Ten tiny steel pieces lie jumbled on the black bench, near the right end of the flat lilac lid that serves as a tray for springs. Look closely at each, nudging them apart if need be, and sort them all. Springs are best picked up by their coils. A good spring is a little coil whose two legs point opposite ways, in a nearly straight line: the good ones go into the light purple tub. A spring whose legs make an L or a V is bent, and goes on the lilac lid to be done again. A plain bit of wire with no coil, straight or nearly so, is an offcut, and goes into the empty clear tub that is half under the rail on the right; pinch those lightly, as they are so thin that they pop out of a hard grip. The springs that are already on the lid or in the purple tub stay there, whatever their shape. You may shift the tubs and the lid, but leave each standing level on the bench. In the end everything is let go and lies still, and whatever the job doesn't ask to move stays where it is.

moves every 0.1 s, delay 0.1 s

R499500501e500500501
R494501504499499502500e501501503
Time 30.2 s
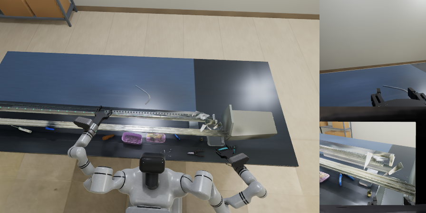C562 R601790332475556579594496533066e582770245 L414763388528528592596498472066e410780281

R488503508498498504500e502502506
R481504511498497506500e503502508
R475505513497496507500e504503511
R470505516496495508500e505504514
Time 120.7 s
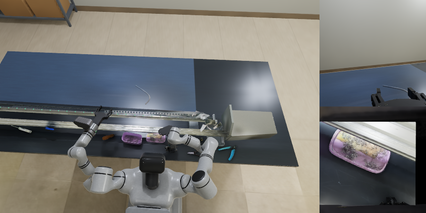C562 R522830337500600500593500536005e570758321 L414763388528528592596498472066e410780281

R500492499
R500480500
R501472501
R501481501
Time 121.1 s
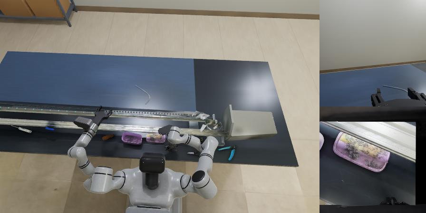C562 R521825337500600500593500536005e569756322 L414763388528528592596498472066e410780281

R502494501
R502499500
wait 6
R497501503501502500500e497500501
R487503512504507500500e488502503
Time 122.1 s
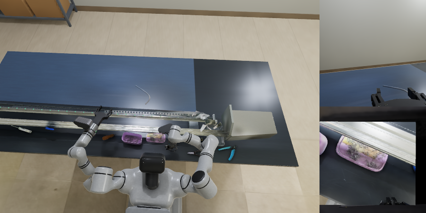C562 R521822337500600501594500535005e568755324 L414763388528528592596498472066e410780281

R474506522507513501500e477504505
R463508528510516502500e468506505
R459508530513517502500e463506504
R457506528513516502500e461505502
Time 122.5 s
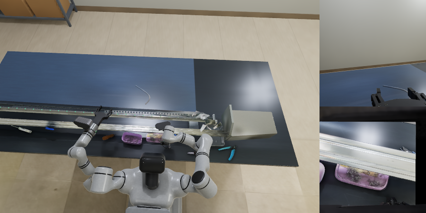C562 R512824347501599512599497514005e560756325 L414763388528528592596498472066e410780281

R460503524512514503500e463504500
R467502518511511503500e471503498
R478501509507506502500e481502498
R489501503e491501499
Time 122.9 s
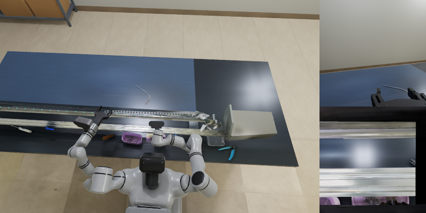C562 R498825357501596528600500494005e548757325 L414763388528528592596498472066e410780281

R497501500
hold
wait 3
R498504502
R496508505
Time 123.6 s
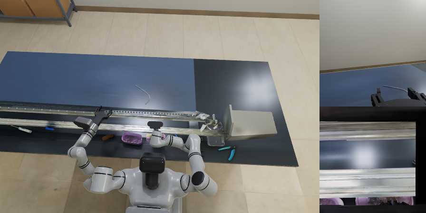C562 R497825357501596529600501493005e546757325 L414763388528528592596498472066e410780281

R497505504
R498502501e501491506
R499501501e502489507
R501499503500499499514
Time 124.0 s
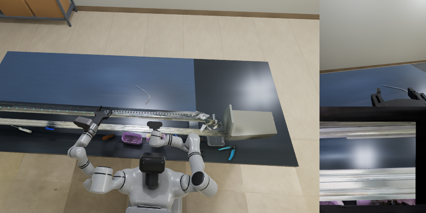C562 R496828358501596529600501493005e546756326 L414763388528528592596498472066e410780281

R501498502500500499512
R499493499500500500508
R499489497
R501493497500500500495e504489506
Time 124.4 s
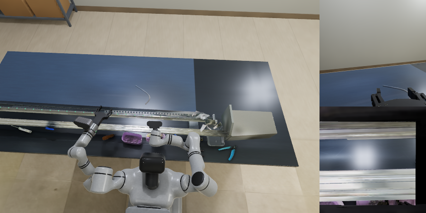C562 R496826358501596529600501493017e546754327 L414763388528528592596498472066e410780281

R503499497501500500495e506490506
R503500500501499500494
hold
hold
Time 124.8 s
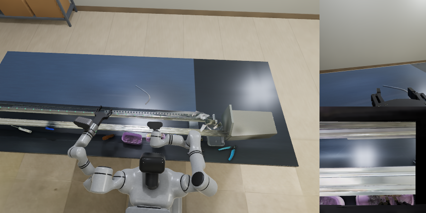C562 R496825357501596529600501493010e547752328 L414763388528528592596498472066e410780281

hold
hold
R504500494497500500500e504500500
R515500477492500501500e516503498
R530499459487499501500e530506495
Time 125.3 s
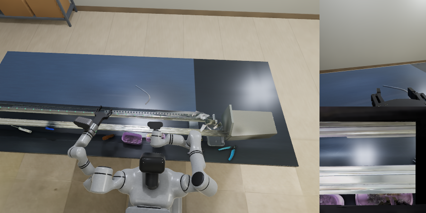C562 R497825354500596526600501494009e550752328 L414763388528528592596498472066e410780281

R543497447483498500500e539508492
R547494445484497499500e541508489
R544494451487496499500e536506488
R530496468492497499500e525504490
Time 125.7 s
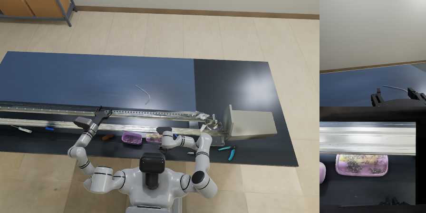C562 R513824333499600505600501499009e562755325 L414763388528528592596498472066e410780281

R514498488497499499500e510501496
R503499498
hold
hold
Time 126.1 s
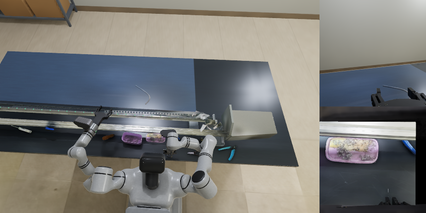C562 R518823327500600500600500501009e568756323 L414763388528528592596498472066e410780281

hold
R501508504
R502517508
R501516506
R499511501
R498508499
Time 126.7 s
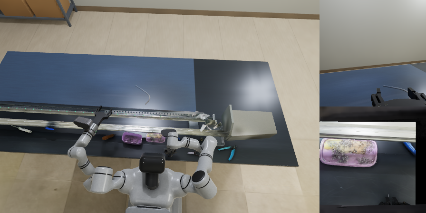C562 R519828330501600500600499501009e569757322 L414763388528528592596498472066e410780281

R499508499
R499505500
R498502500
R499502500500500500495
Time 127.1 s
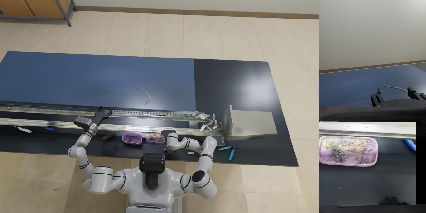C562 R519830329500600500600500501008e569758321 L414763388528528592596498472066e410780281

R499503500500500500495
R499502499500500500495
R498502499
R499502499
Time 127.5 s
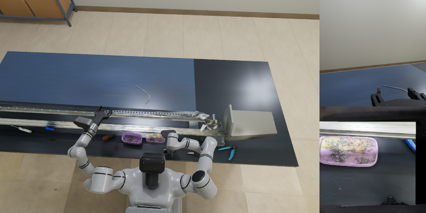C562 R519830330500600501600500501000e569758321 L414763388528528592596498472066e410780281

hold
R499497499
R499492499499501500509
R501486500500500508500
R505483501501500515500
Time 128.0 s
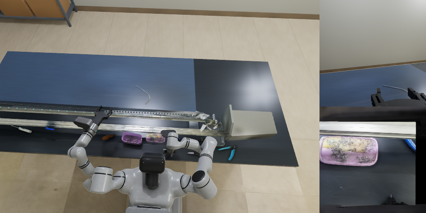C562 R518828329498600500600502501000e571758320 L414763388528528592596498472066e410780281

R511484501501502517500
R510484500501502517500
R507491499500502509500
R505499499
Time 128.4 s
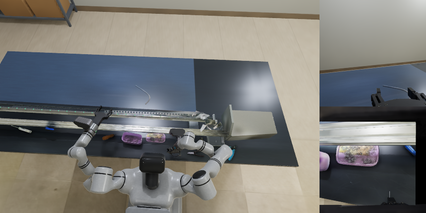C562 R521821329475597501597525501000e586757311 L414763388528528592596498472066e410780281

hold
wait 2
R498506501500500493514
R496512501499500486509
R492506502500498491500
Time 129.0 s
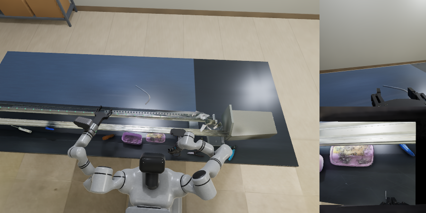C562 R522823329482598501598518499007e585757312 L414763388528528592596498472066e410780281

R493505502500498492500
R497508501500500489500
R494507500500498490500
R495504500500498494500
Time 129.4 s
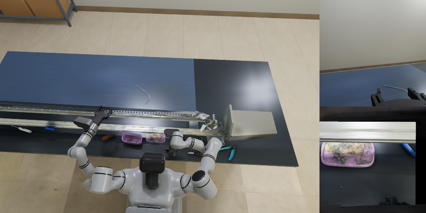C562 R520826330496600500600504499009e574756320 L414763388528528592596498472066e410780281

R497503500
R499505500
R499506500
R499504500
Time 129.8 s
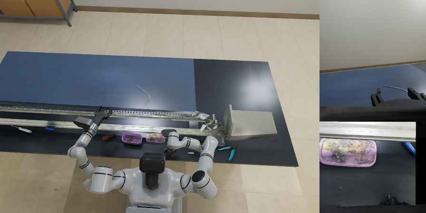C562 R520828330500600500600500501009e570757322 L414763388528528592596498472066e410780281

R498503500
R499504500
R499504499
R499502499
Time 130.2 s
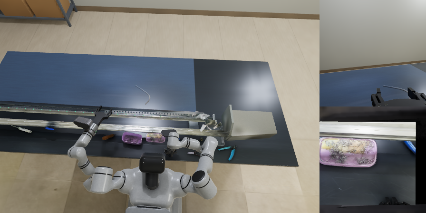C562 R520830330500600500600500501009e570757321 L414763388528528592596498472066e410780281

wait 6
R500501500
R500502500
R500502500500500500495
R501503500500500500495
